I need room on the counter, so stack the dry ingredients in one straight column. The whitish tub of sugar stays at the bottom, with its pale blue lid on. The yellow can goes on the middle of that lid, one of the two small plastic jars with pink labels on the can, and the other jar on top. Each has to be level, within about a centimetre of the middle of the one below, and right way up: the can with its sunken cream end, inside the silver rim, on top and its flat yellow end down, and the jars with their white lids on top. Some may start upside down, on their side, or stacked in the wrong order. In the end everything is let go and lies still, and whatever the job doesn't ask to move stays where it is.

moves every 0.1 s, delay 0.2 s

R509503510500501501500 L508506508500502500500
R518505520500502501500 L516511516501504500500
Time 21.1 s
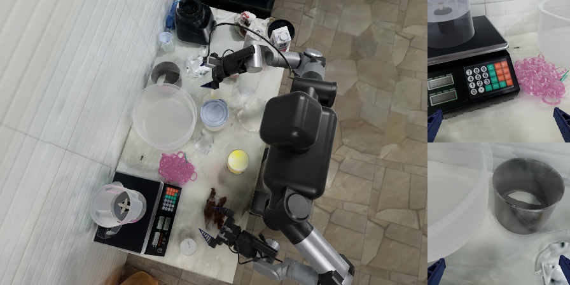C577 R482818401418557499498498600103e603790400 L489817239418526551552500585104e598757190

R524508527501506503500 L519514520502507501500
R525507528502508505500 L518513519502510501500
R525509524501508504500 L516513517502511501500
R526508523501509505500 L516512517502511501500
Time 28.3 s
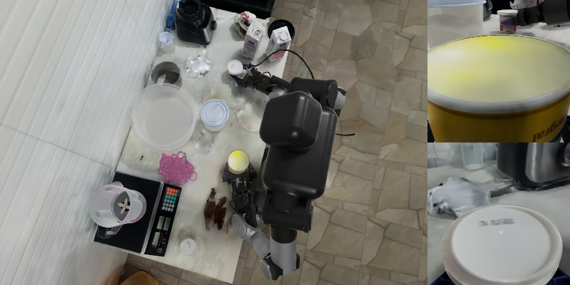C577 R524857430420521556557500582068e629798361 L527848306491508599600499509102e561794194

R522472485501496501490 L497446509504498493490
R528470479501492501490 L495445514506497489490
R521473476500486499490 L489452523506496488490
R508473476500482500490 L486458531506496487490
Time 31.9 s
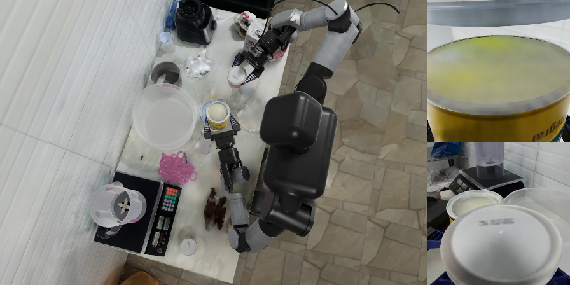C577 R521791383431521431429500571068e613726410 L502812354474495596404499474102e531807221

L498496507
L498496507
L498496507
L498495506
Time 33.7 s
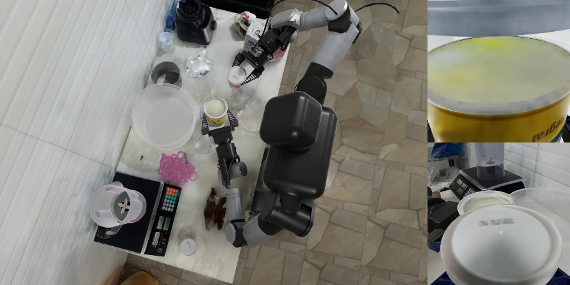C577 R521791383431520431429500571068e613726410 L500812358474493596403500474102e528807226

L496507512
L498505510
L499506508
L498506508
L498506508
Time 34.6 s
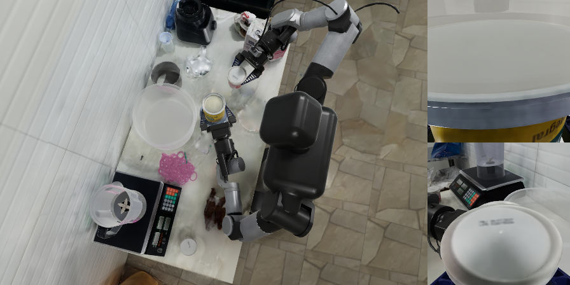C577 R521791383431520431429500571068e613726410 L498816364474493596403500474102e525807232

L500505500
L500506500
L500503500
hold
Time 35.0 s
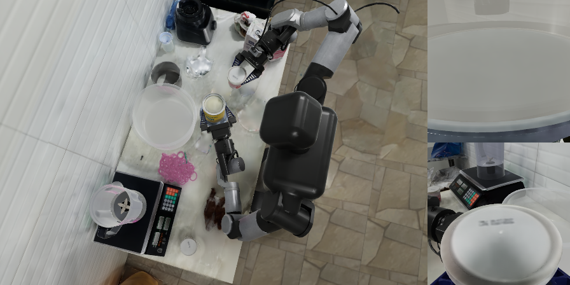C577 R521791383431520431429500571068e613726410 L498818364474493596404500474102e524807232

hold
hold
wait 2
R492500492 L500500500500500499514
R483499483
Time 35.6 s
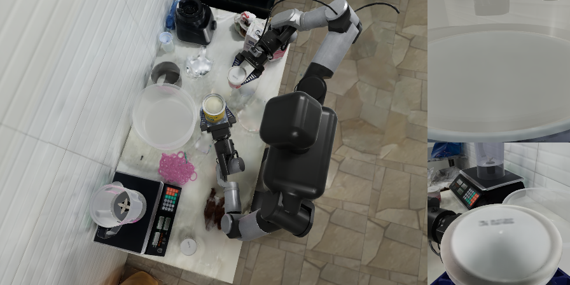C577 R521791382431521431429500571068e612726411 L498819364474493596403500474102e524807233

R476498476 L501500498
R474498474 L501503495
R477498475 L501503493
R477498475 L502503491
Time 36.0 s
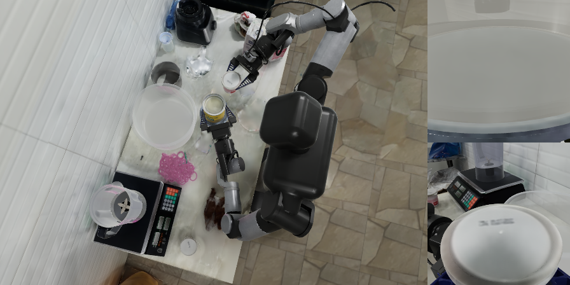C577 R513791375431521431430501571068e609726412 L498817363474493596403500474103e524807232

R475498474 L503503490
R475499473 L503504490
R485499483 L502504494
R487507485 L504503485
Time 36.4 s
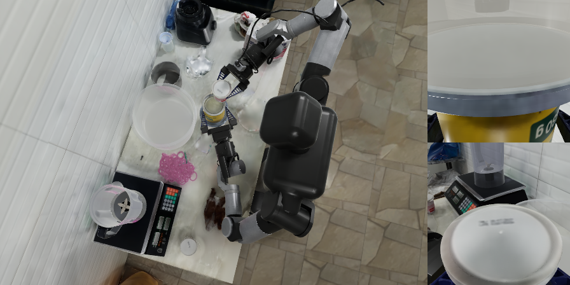C577 R502790364431520431429500571068e600727415 L499817360474493596404500474103e525806227

R482514483 L507502474
R490515487 L508503469
R499512496 L508502471
R500508501 L505502468499499501500
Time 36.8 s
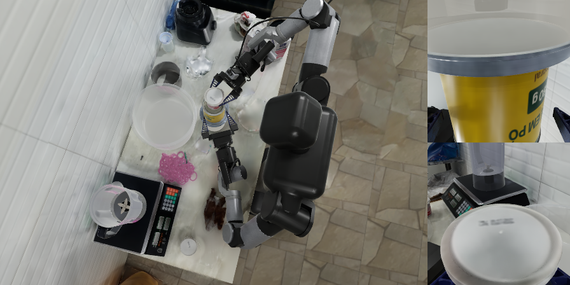C577 R497794358431520430429500570068e592727417 L501817350474493596404500474103e526804219

R500506501 L503503465498498502500
R500504501 L502503463498497501500
R500503501 L501502476
R500503501 L500502476497496502500
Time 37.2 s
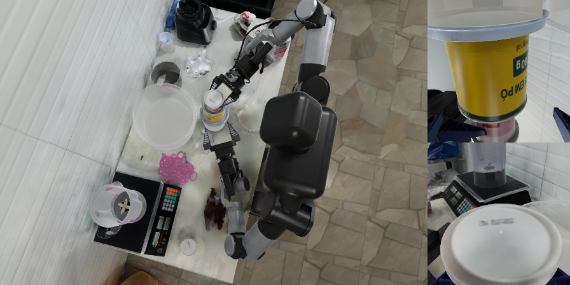C577 R497796358431520431429500571068e589727417 L502817337471493595404498471103e529800209

R500503501 L499501468496494504500
R500503501 L499504462495493504500
R500502501 L499502478497496502500
L499502478496495503500
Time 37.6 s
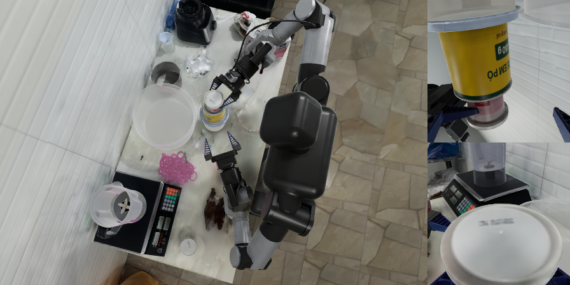C577 R497797358431520431429500570068e588728417 L501816326465495593407491464103e534796201

L498501469495493505500
L499503463494492504500
L499502464494492505500
L498502463494492504500
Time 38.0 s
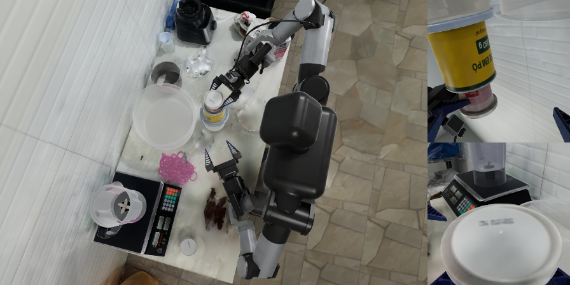C577 R497797358431520430429500570068e588728417 L501816315457498590411483457103e541790193

L498502464494492504500
L498501464493492505500
L499502463493492504500
L499502464493493504500
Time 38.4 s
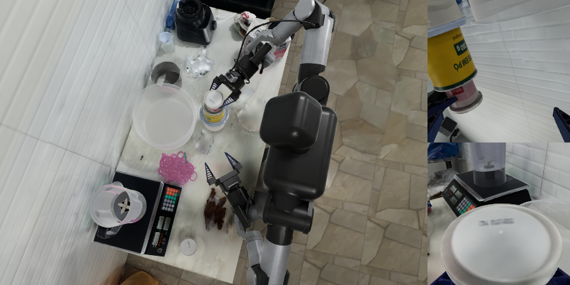C577 R497797358431520431429500571068e588728417 L500815298445501584420470448103e548781185

L499503465493493504500
L498502464493493504500
L499503465493493503500
L498502465492493503500
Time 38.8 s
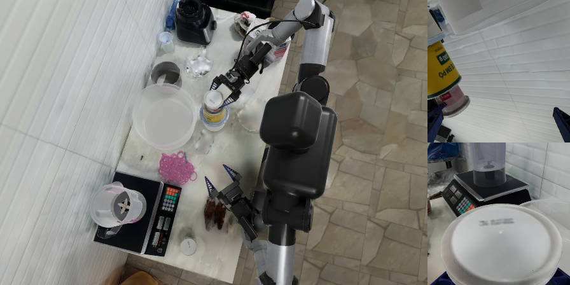C577 R497797358431520431429500571068e588728417 L499815286438504578427462444103e553773180

L498502463492492504500
L499502475494495502500
L501504491481500516500
L501503499466504533500
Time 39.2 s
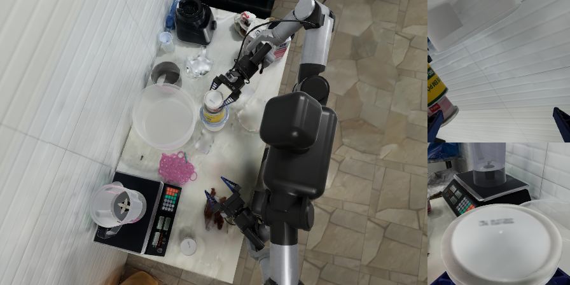C577 R497797358431520431429500571068e588728417 L498815273430507571437446444103e557765177

L501503499462504538500
L501503498462504538500
L501503499462504537500
L500502499462504537500
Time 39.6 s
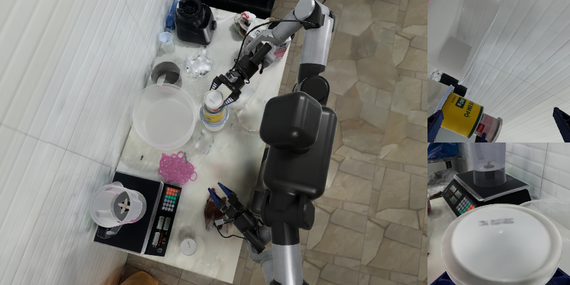C577 R497797358431520431429500571068e588728417 L498815273430507572474405484103e561763177

L500502499463504537500
L501502498463504537500
L501503498462503538500
L500503498462503538500
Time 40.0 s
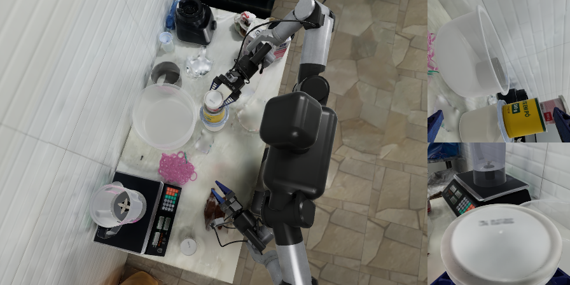C577 R497797358431520431429500571068e588728417 L498815273431507572531413538103e570764178

L499509485475499522500
L498514471488494507500
L498519465491492503500
L498519465491492503500
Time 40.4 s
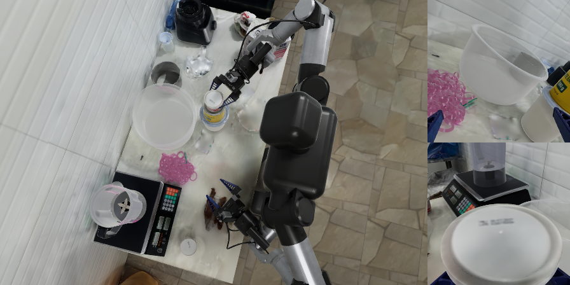C577 R497797358431520431429500571068e588728417 L497817266426508567555450567103e581764182

L499517468492493502500
L499517468492494502500
L498518466491493502500
L498518465491493502500
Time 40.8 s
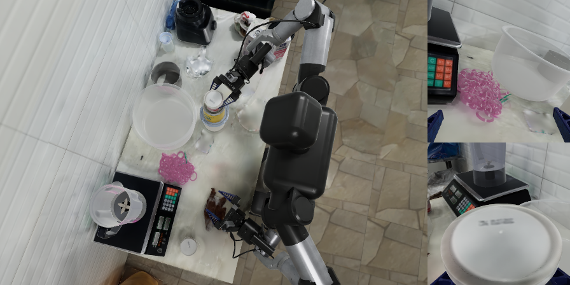C577 R497797358431520431429500571068e588728417 L496822254421511560551459575103e585763183

L498518466491493502500
L498519465490493502500
L498518466491493502500
L498518466491493501500
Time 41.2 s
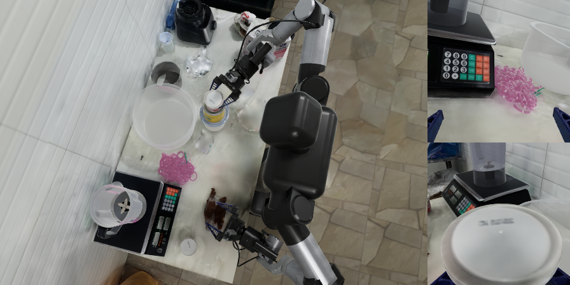C577 R497797358431520431429500571068e588728417 L494829241415514550545471585103e589764186

L497519465490493501500
L497518466490493501500
L497518466491494501500
L496518466491494501500
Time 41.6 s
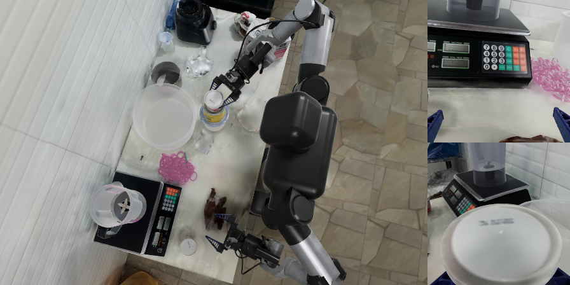C577 R497797358431520431429500571068e588728417 L493835227410517539536483592103e592766188

L495519465490494501500
L494519467493495500500
L494518470495496500500
L495516474496497500500
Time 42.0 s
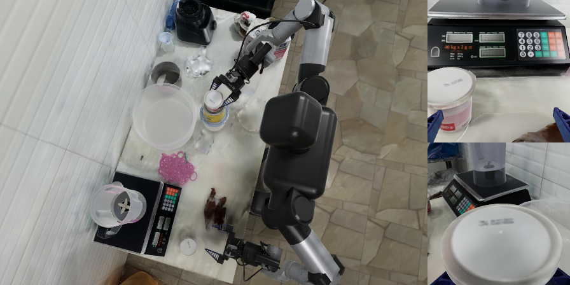C577 R497797358431520431429500571068e588728417 L491843213406519529529495596103e592771190

L496514478496498499500
L498509487497499499500
L496508491
L495509492
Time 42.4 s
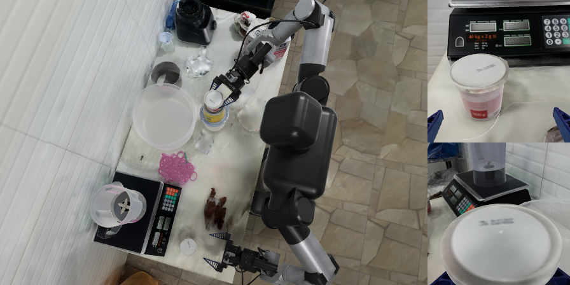C577 R497797358431520431429500571068e588728417 L489847206406520526527499596103e590774190

L496510492
L497508493
L497507494
L498506495
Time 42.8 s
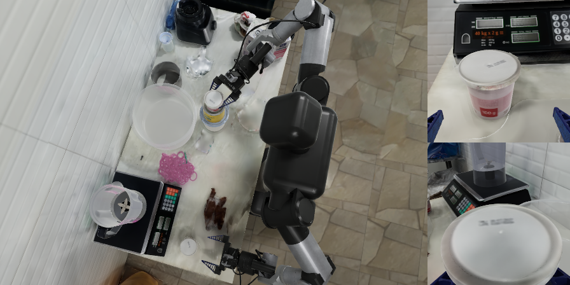C577 R497797358431520431429500571068e588728417 L487849203406520526526499596103e588776189

L499506496
L499506496
L499506496
L499505496
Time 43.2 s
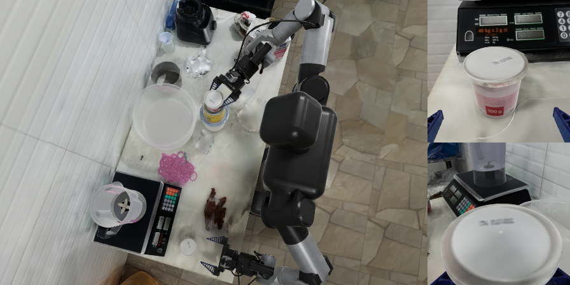C577 R497797358431520431429500571068e588728417 L486851202406520526526499596103e586777189

L500504498
L501502499
L501502499
L501502499
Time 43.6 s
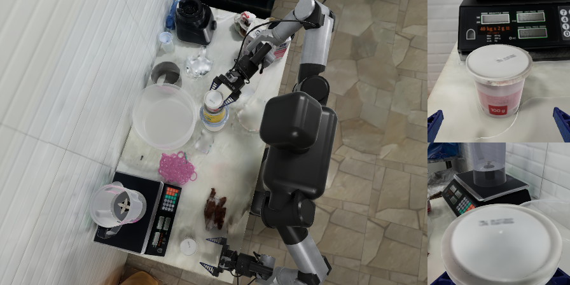C577 R497797358431520431429500571068e588728417 L485852201406520526527499596103e585778189

L501503498
L501502498
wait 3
R500500500500500500536 L493505503
R500500500500500500536 L485509507
R506492506500500500531 L477509509
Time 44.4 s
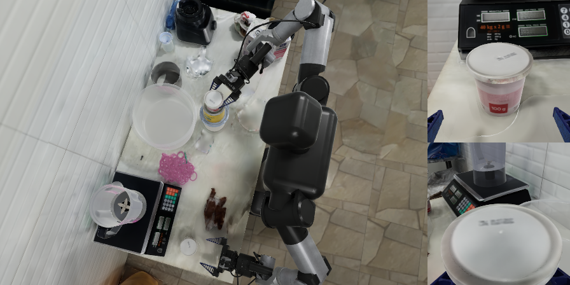C577 R497798359431521431429500571082e590727417 L484853202406521526526499596103e583779189

R512484512500500501511 L475509509
R514477517 L475507508
R516473517 L477505507
R511476513 L483503505
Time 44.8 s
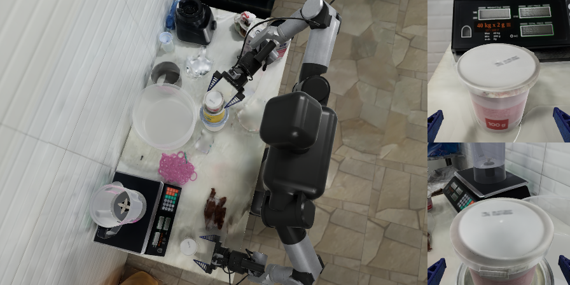C577 R502794363431522431429501571103e598727416 L475856205406521526526499596103e579784190

R512476513 L487503504
R514475514 L489503504
R512476515 L490502504
R509482510 L493502503
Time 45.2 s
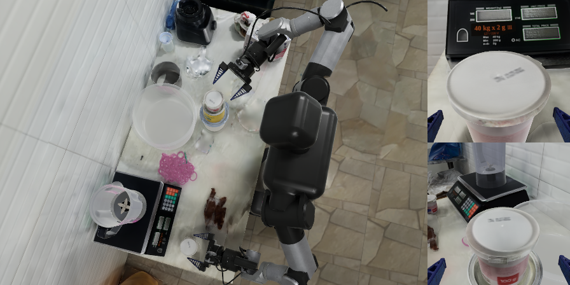C577 R508785369431521431429501571103e610727412 L469857206406521526527500596103e576787191

R507485508 L497501501
R506487506
R505488505
R505490504
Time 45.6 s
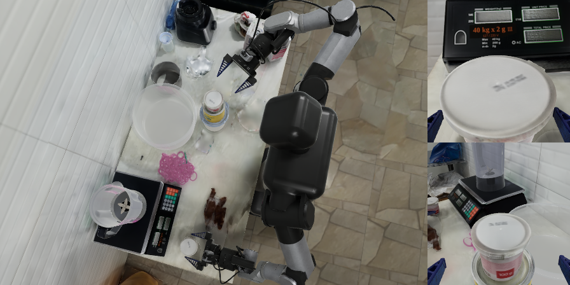C577 R512780373431521431430500571103e616726409 L467858207406521526527500596103e574788191

R504491504
R503493503
R502493502
R503493502
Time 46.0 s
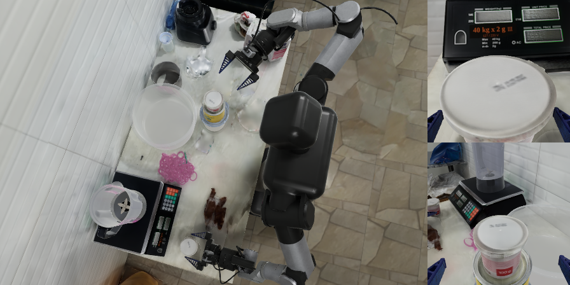C577 R513777375431521431430500571103e618725407 L467858207406521526527500596103e574788191

R503493502
R502494502
R501495501
R501496500
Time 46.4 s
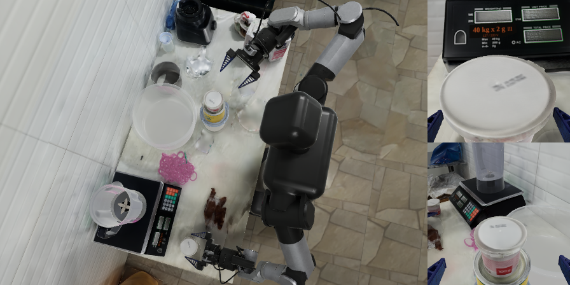C577 R514775376431521431430500571103e619725407 L467858207406521526527499596103e574788191

R501497499
R500497499
R500497499
R500497499
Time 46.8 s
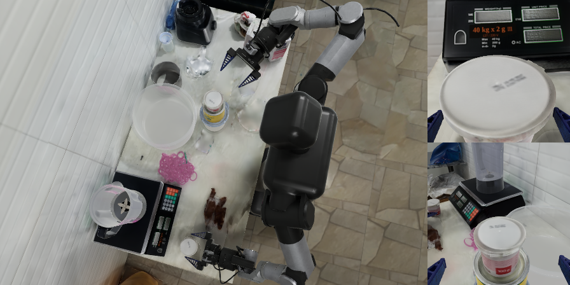C577 R514775376431521431429500571103e620725407 L467858207406521526527499596103e574788191

hold
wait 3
L500500500500499500460
L500500500500499500460
L500500500500500500460
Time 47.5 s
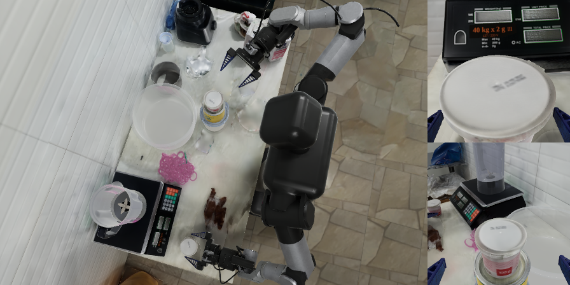C577 R514775376431521431429500571103e620725407 L467858207406521526526499596091e574788191

L500500499500500500460
L500500499500500500460
L500500500500500500460
L500500500500500500460
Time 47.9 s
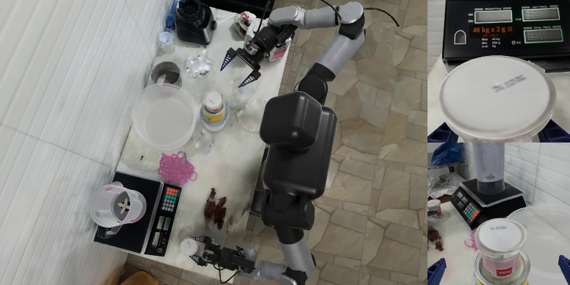C577 R514774376431521431429500571103e620725407 L467858207406521526526499597066e575788191

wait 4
L500488500
L500476500
L499459500
L499450501500502501490
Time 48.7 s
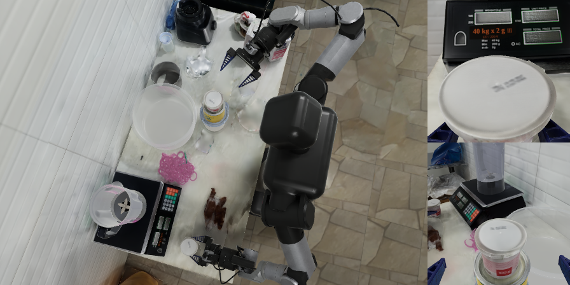C577 R514774376431521431429500571103e620725407 L468854207406522526526499597066e577784190

L499443501500505501490
L500442501500507501490
L501444508499511501490
L502446515499513501490
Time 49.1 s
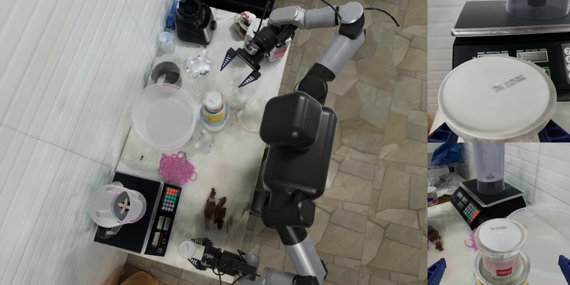C577 R514774376431521431429500571103e620725407 L467833207407521531531499595066e580769184

L504451526500515501490
L506457534500515500490
L508464541500516500490
L508467545500516501490
